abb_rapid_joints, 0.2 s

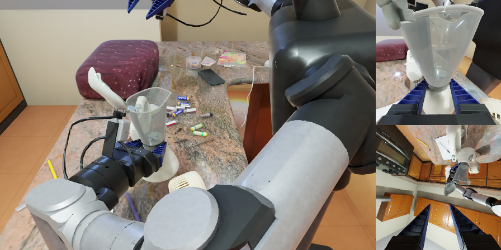R joints -80 -84 39 -93 -144 64 31, 418 -98 416, 22 84 -50, -97 12 -22, 50. L joints -52 67 -57 -76 -16 -80 14, 332 104 169, -24 -96 -12, -97 23 8, 54. Camera 146 585 588, 17 -79 -59, -98 -21 0
T_ROB_R: MoveAbsJ [-79.7,-84.3,39.4,-92.5,-143.5,64.0,31.1], vmax, fine, tool0;
T_ROB_R: g_MoveTo 49.7;
T_ROB_L: MoveAbsJ [-51.9,66.8,-56.9,-75.7,-15.9,-79.9,14.1], vmax, fine, tool0;
T_ROB_L: g_MoveTo 53.7;

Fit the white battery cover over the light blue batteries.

T_ROB_L: MoveAbsJ [-50.0,62.0,-57.4,-70.4,-18.7,-80.7,21.7], vmax, fine, tool0;
T_ROB_L: g_MoveTo 12.8;
